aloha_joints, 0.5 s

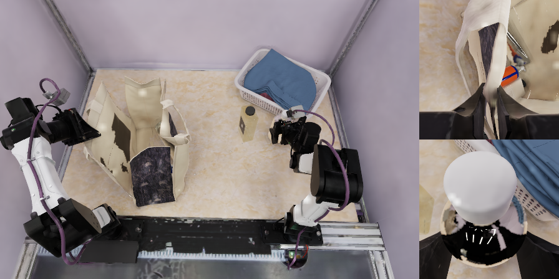R joints -9 93 25 49 -24 -8, 392 -299 72, 91 27 -32, 28 -96 -1, 72. L joints 34 67 70 -64 43 12, 253 340 252, 67 -37 -64, -3 -88 48, 12. Camera -159 -41 965, 48 2 -88, 2 -100 -1
[0.590, 1.172, 1.227, -1.117, 0.753, 0.211, 0.14, -0.149, 1.626, 0.429, 0.861, -0.418, -0.140, 0.83]

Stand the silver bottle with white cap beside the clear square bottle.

[0.590, 1.172, 1.227, -1.117, 0.753, 0.211, 0.00, -0.148, 1.628, 0.420, 0.862, -0.409, -0.158, 0.35]
